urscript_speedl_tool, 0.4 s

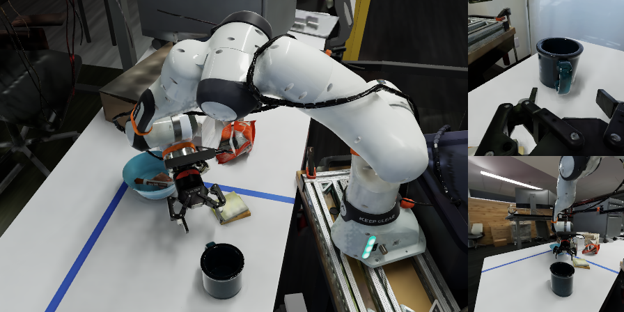R -77 915 757, 35 34 -87, -93 1 -37, 88. Camera 987, 0 66 75, 100 0 0

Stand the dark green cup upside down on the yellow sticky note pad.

speedl(in_tool([-0.002, 0.004, 0.022, 0.06, -0.01, -0.02]), a=5)
rq_move(107)
